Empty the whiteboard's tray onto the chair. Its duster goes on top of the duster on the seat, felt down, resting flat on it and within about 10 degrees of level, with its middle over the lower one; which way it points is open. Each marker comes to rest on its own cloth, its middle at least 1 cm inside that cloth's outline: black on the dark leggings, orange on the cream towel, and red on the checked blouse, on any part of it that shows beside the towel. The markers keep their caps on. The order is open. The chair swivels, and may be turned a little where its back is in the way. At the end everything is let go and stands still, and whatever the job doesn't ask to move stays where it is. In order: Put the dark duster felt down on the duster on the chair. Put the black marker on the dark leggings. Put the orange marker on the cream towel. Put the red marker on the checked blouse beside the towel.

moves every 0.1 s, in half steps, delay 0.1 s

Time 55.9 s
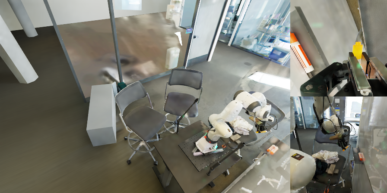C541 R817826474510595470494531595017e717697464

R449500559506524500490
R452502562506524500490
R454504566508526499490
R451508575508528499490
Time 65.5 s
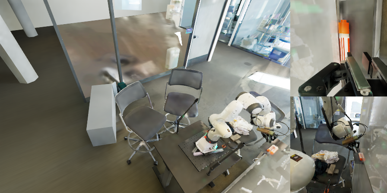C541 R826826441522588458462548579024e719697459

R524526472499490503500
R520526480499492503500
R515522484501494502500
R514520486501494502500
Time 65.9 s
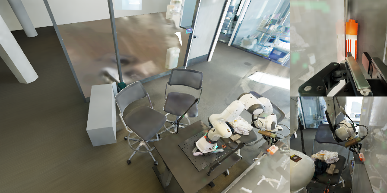C541 R828830437523588458459548577024e723699458

R514516486
R514516486
R513514484
R512510487
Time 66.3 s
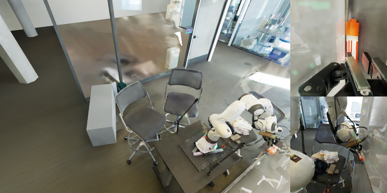C541 R829832436523588458458548577024e726701458

R509506490
R508502493
R507500495
R507498495
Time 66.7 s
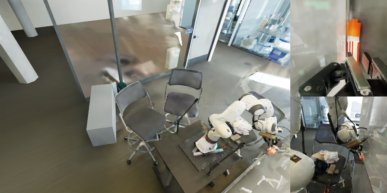C541 R830834435523588458458548577024e727702458

R507498495
R505498496
hold
hold
hold
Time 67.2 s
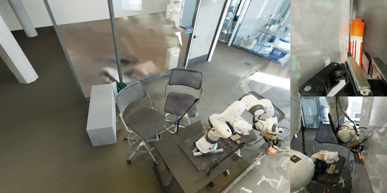C541 R830833434523588458457548577024e727702458

hold
hold
hold
hold
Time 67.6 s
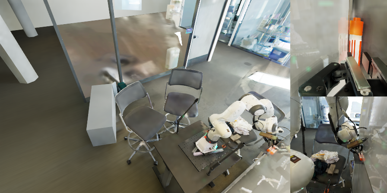C541 R830833435524588459457548576024e727702458

hold
R501510496
R504518492
R505524492
R505520492
R506520493
R504518494
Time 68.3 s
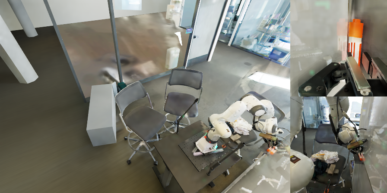C541 R831836434523588459456547577024e729703458

R505514496
R503516497
R503520497
R501520497
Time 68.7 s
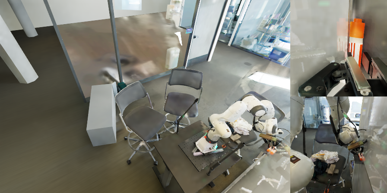C541 R831837434523588459456547576024e730704458

R501518497
R501518497
R501518497
R501518497
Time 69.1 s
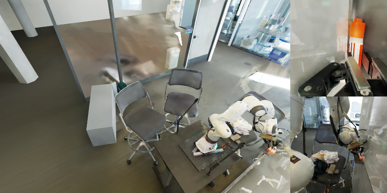C541 R831838434523588459455547576024e730704458

R501518496
R501518496
R501518496
R501518496
R501518496
R501518496
R501518496
R501518496
R501518496
R501512496
R501506496
R501502496
R501496496
R501492496
R501488496
R501494496
R501500496
hold
R501506496
R501512496
R501512496
R501512496
R501512496
R501512496
R501512496
R501512496
R501512496
R501512496
R501512496
R501512496
R501512496
R501512496
R501512496
R501512496
R501508496
R501502496
R501498496
R501494496
R501492496
R501490496
R501496496
R501502496
R501506496
R501512496
R501512496
R501512496
R501512496
R501512496
R499512496
R499512496
R499512496
R499512496
R499512496
R499512496
R499512496
R499512496
R499512496
R501512496499502498476
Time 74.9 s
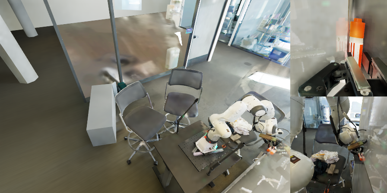C541 R831838434524588459456547576024e730704458

R501512496499502498476
R497512497500502500479
R497512497500502500480
R491470510500502500480
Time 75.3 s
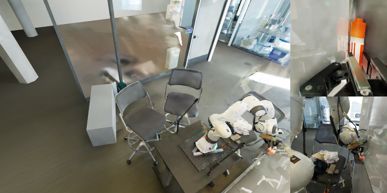C541 R832838433524588459456548576020e730704458

R482428521
R482428521
R480436514499502503486
R474454512499502503493
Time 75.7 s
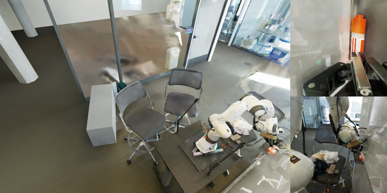C541 R833833435525587459457548576004e728703458

R471472508
R500500500500500500500
R500500500
hold
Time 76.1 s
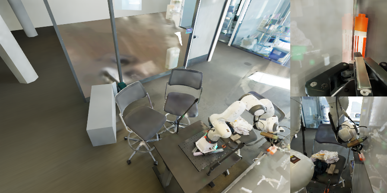C541 R833831435526587458457549576000e727701457

hold
R503496501
R503496501
R503500503500500500524
R502504506499500503524
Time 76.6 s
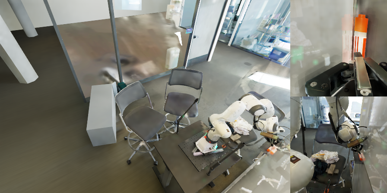C541 R833831435525587458457549576002e727702458

R504516505499500503520
R504528501499502503512
R506534498
R509536495
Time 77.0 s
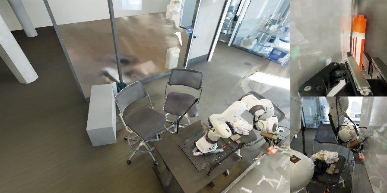C541 R832833435525587458456549576024e728702458

R510528498
R509522497
R508518497
R506512498
